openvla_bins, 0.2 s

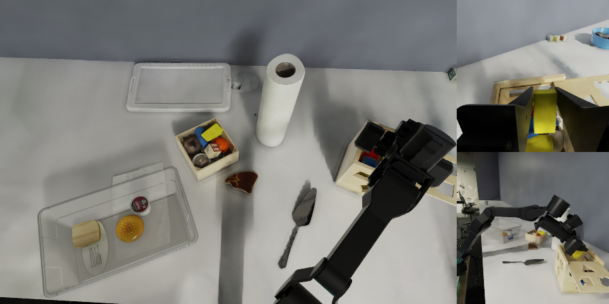R 409 -23 689, 50 -40 77, 82 51 -27, 25. Camera 779, 0 -45 -89

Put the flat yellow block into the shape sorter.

134 131 147 125 125 130 0
